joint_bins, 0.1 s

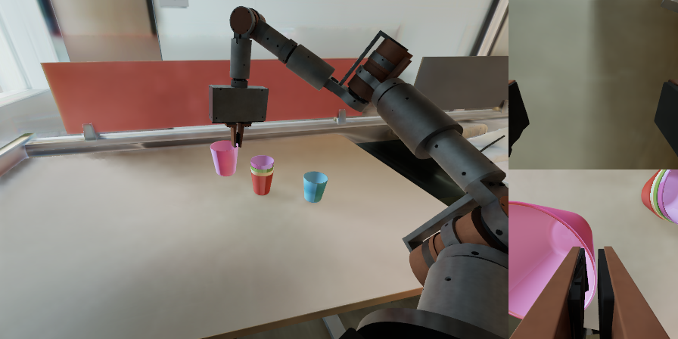R joints 23 54 12 -51 96 117 48, 656 -369 220, 1 9 -100, -25 -96 -9, 6. L joints -63 -91 92 -99 14 50 -20, 440 501 -473, 40 9 -91, 1 -100 -9, 72. Torso joints 232. Base. Head -36 29. Camera 129 -41 476, 70 -52 -49, -59 -81 0

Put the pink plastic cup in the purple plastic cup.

129 122 128 130 123 130 122 0 128 128 128 128 128 128 128 253 128 128 128 128 128 128
